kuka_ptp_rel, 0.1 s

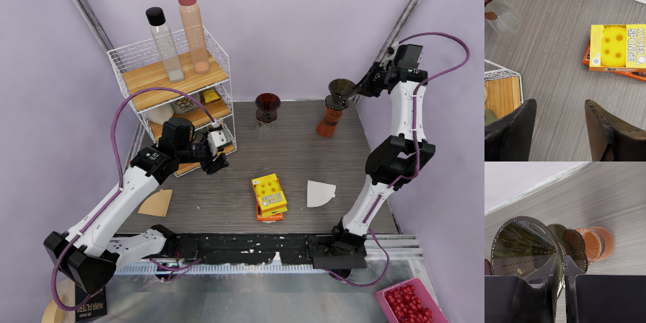R joints -19 120 126 -48 -20 17, 533 -410 273, 78 10 -62, -23 -87 -44, 7. L joints -29 64 61 -33 30 31, 250 89 258, 37 -78 -51, -93 -34 -16, 49. Camera -112 15 855, 49 2 -87, -1 -100 -3

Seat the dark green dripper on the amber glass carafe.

R: PTP_REL {A1 -0.17, A2 1.40, A3 2.56, A4 -1.42, A5 -0.09, A6 0.01}
R: GRIP(0.0)
L: PTP_REL {A1 0.96, A2 -2.39, A3 -1.74, A4 -0.34, A5 -1.65, A6 -3.00}
L: GRIP(50.2)
